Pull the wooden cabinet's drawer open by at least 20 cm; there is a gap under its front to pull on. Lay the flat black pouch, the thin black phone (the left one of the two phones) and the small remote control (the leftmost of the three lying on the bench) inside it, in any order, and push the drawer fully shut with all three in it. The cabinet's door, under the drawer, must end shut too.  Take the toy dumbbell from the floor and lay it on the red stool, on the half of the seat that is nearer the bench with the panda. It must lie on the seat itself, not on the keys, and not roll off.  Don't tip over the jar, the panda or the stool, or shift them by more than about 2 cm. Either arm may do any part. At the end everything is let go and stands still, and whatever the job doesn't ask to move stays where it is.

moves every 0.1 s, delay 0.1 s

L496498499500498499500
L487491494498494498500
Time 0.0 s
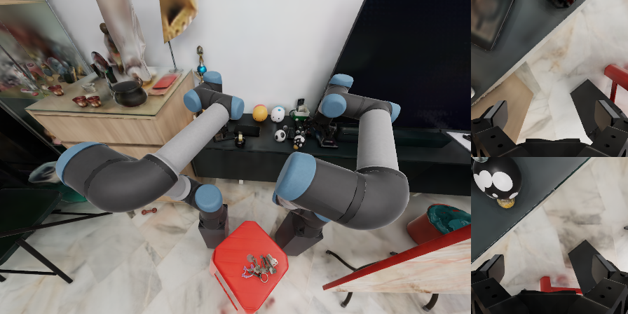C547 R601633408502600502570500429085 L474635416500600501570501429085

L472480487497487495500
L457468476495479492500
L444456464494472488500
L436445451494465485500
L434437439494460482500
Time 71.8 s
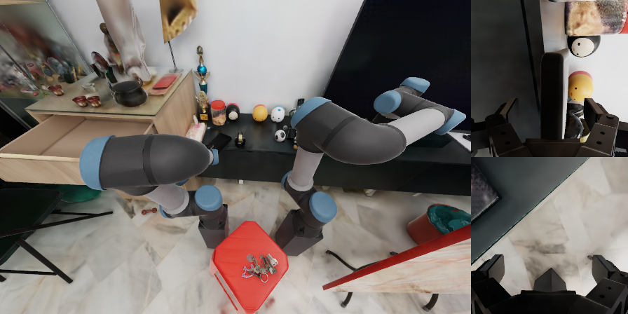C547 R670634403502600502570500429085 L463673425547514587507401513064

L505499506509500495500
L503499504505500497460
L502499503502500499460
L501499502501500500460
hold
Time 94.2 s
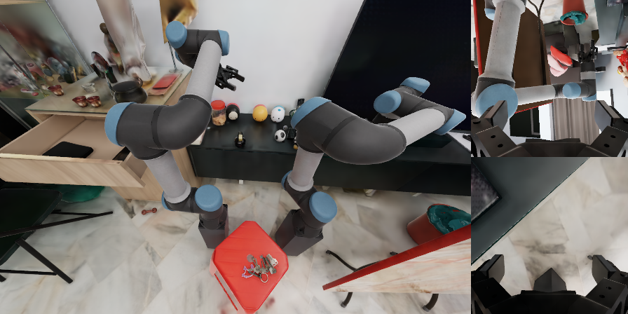C547 R670634403502600502570500429085 L504570422587530461542494591084

hold
hold
hold
L502502502501501501500
L507510506503506503500
L514523513507513506500
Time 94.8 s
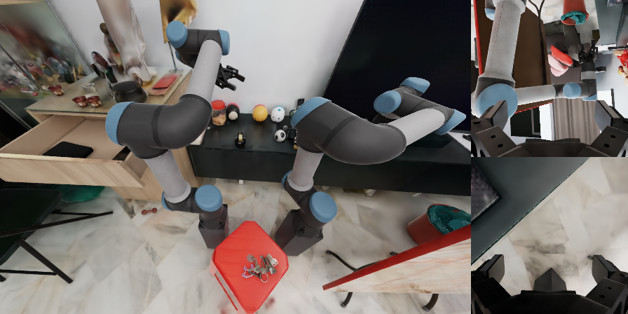C547 R670634403502600502570500429085 L504570422587530461543494590084

L524539523512521510500
L535556535518530514500
L548574547523537518500
L561590560529542521500
L551574550524534517500
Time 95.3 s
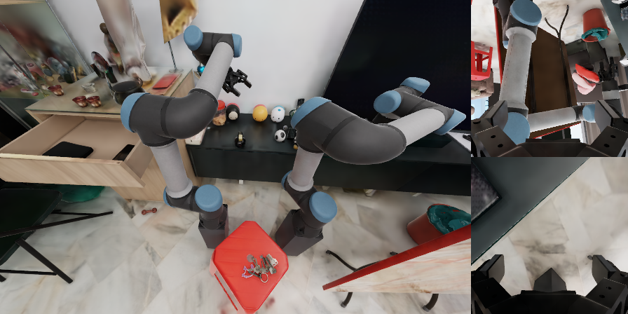C547 R670634403502600502570500429085 L514585431568548445567488573084

L563583559528536518500
L577591567532538518500
L565574555526530514500
L582584564530533515500
L564562547523524511500
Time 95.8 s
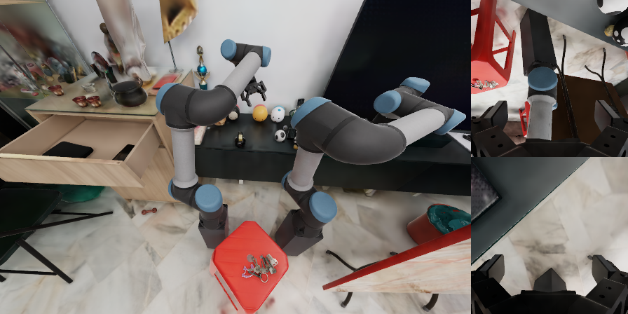C547 R670634403502600502570500429085 L533610449536574443591486539084

L583572555528527512500
L603579560533529512500
L587564549527524509500
L604569551531525509500
L613568547532525508500
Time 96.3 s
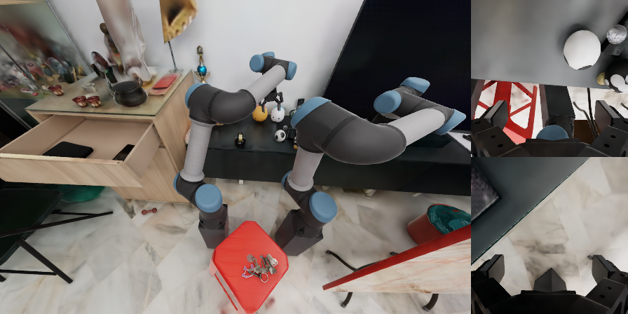C547 R670634403502600502570500429085 L556629463514590459599490511084

L591553535526519506500
L598552532527519505500
L595547525525517504500
L589541520523515503500
L573532515519512502500
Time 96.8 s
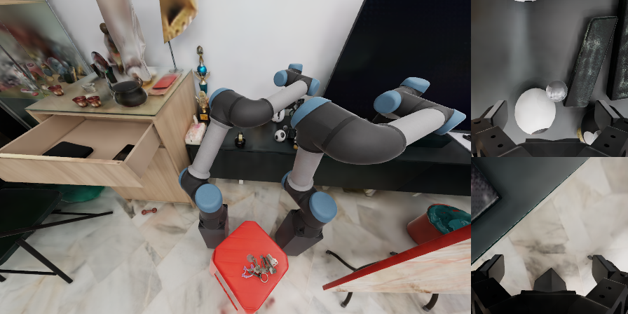C547 R670634403502600502570500429085 L585646474502599484599496487084

L550522509513508501500
L531513505508504501500
L516507503504502500500
L508503501
L504502501
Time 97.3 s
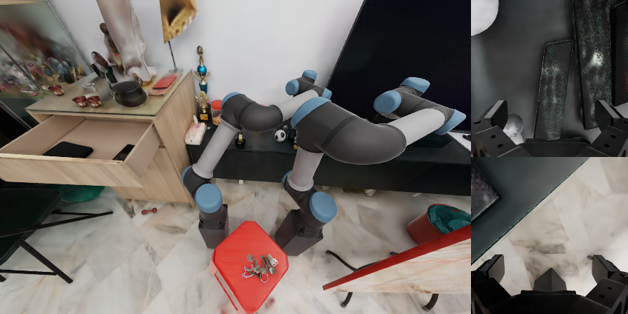C547 R670634403502600502570500429085 L600653477499600497598500479084

L502501501
hold
hold
hold
hold
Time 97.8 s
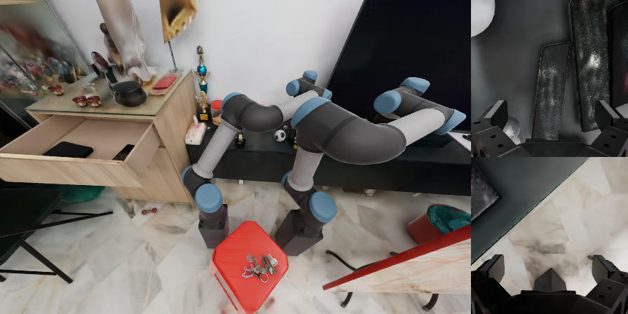C547 R670634403502600502570500429085 L601653477500600498598500479084

hold
L499505499499501501485
L498510498498503501485
L498514498498504501485
L498516497498505501490
L497517497498505501500
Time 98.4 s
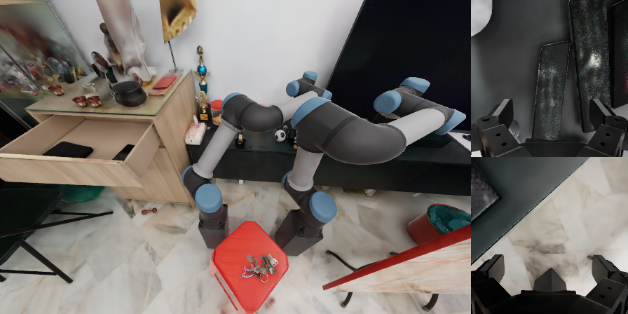C547 R670634403502600502570500429085 L601655477499600497597500477072

L497516498497504501500
L497514498498503501500
L497513498498503501484
L497512499498503501484
L497512499498503500484
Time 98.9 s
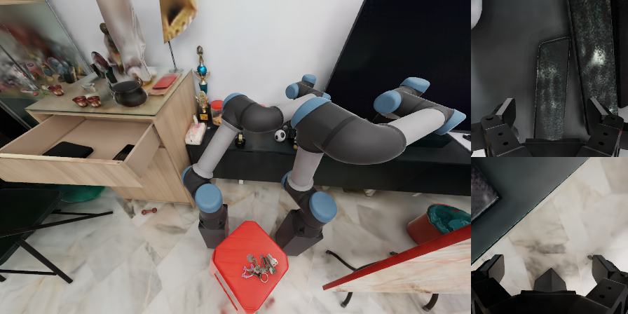C547 R670634403502600502570500429085 L601659476498600496596500473069

L498511499498503500490
L498510499498503500495
L498509499
L497509499
L497508499
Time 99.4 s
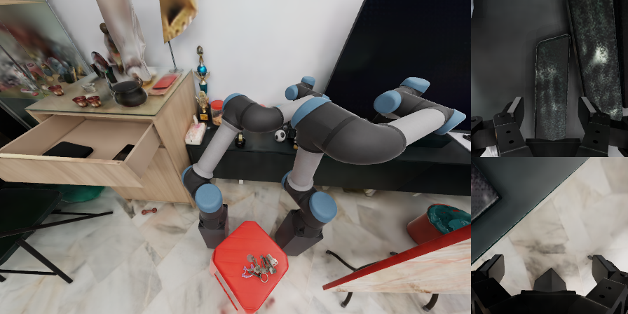C547 R670634403502600502570500429085 L601661476498600494596500471053

L497508499499501501500
L497507500
L498506500499502501500
L498506500
L498506499
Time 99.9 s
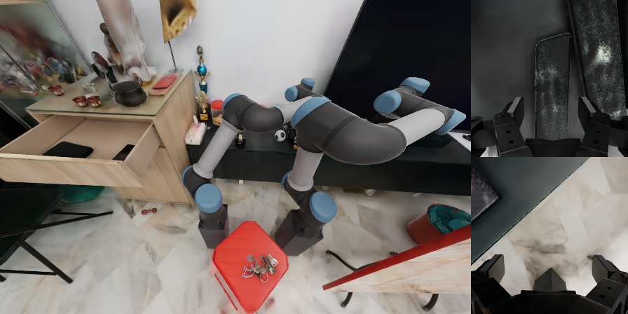C547 R670634403502600502570500429085 L600664476498600493595500469053

L497505499
L497505499499501500500
L498505499
L498505500498502500500
L498505500
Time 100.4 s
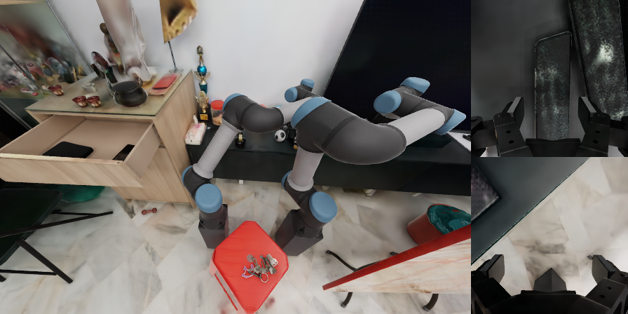C547 R670634403502600502570500429085 L600665475497600493595500468053

L498505500
L498504500
L498503500
L498502500
L498501500
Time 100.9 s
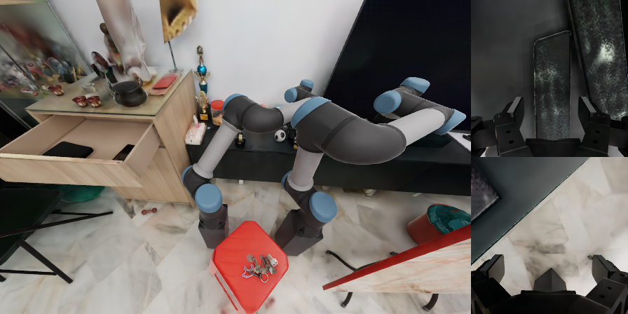C547 R670634403502600502570500429085 L600666475497600492594500467053

L498501500
L498501500
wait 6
L500505500
L500511500
L500517500
L500517500
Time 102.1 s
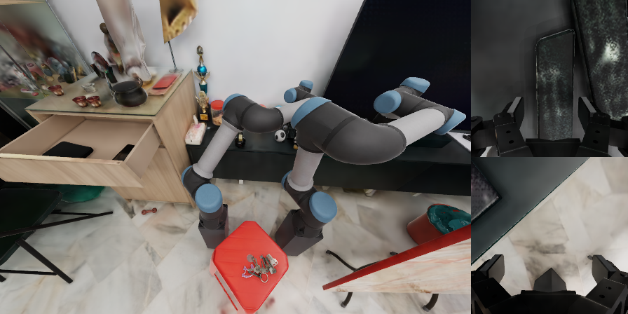C547 R670634403502600502570500429085 L599667475497600491594500467053

L501516500
L501513500
L501510501
L501507501
L501505501
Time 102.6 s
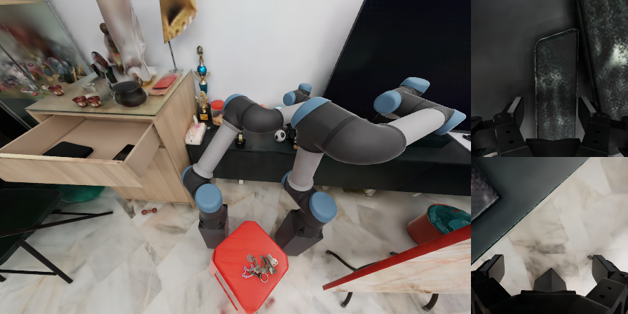C547 R670634403502600502570500429085 L599671475497600491594500467053

L501504501
L501502501500501500460
L501501500500501500460
L501500500500501500460
L500500500
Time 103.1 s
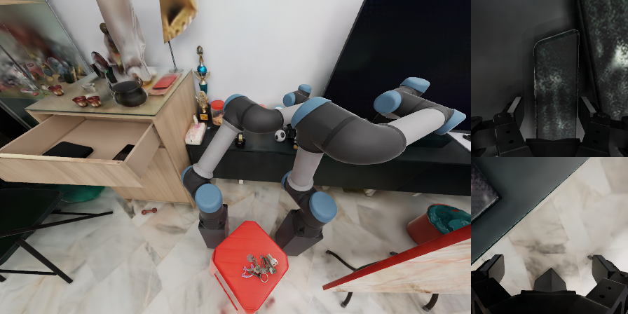C547 R670634403502600502570500429085 L599673475497600491594500467048

L500499500501500500460
L500497500500500500461
L500497500500500500461
L500497499500500500460
L500497499
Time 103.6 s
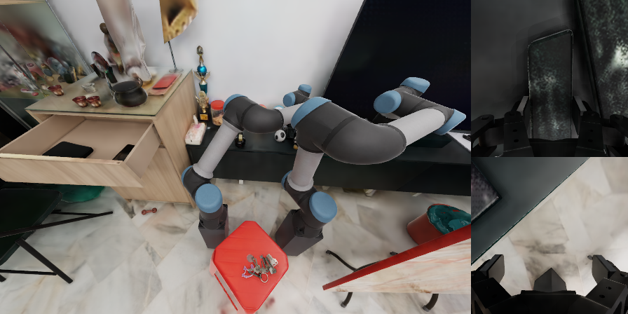C547 R670634403502600502570500429085 L599673475497600491594500466039

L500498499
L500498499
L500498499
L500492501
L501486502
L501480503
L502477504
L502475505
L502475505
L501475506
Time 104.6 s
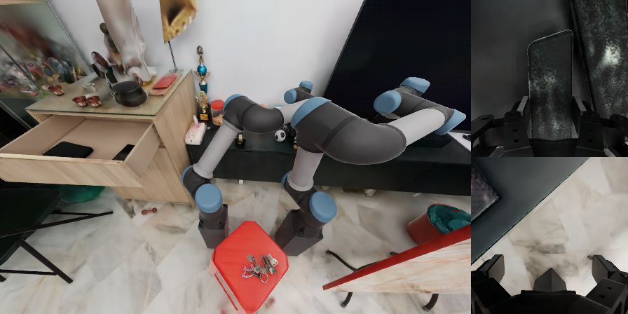C547 R670634403502600502570500429085 L600667476497600491594500466038

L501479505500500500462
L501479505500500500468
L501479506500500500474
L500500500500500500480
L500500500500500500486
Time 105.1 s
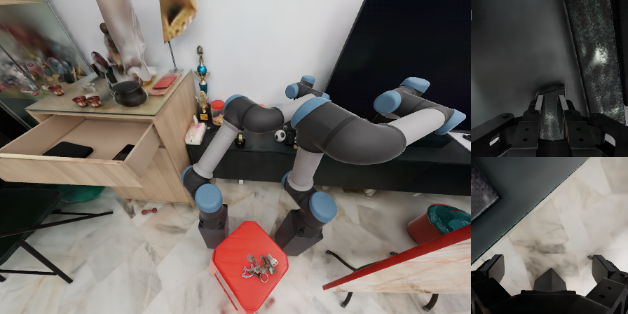C547 R670634403502600502570500429085 L600660477497600492594500466009

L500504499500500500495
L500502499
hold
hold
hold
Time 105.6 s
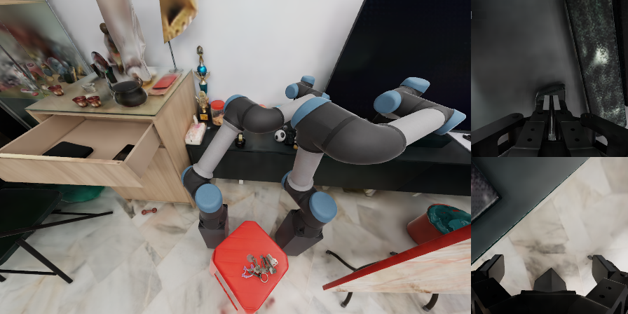C547 R670634403502600502570500429085 L600661477497600491594500466001

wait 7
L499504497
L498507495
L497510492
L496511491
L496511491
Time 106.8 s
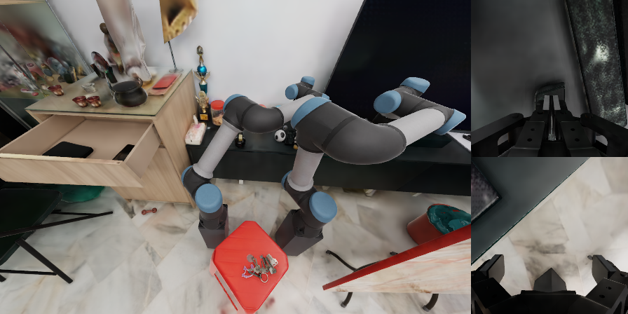C547 R670634403502600502570500429085 L600662476497600492594500466001

L497510491
L497509492
L497508492
L498508493
L498507493
